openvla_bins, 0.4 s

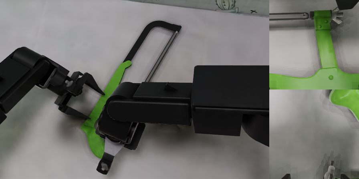R -31 114 732, 2 26 96, -92 -37 11, 40. L -113 42 779, 76 53 37, -49 85 -21, 74. Camera 781, -1 -27 -96

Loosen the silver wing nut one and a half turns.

129 128 128 128 128 129 0 128 128 128 128 128 128 189
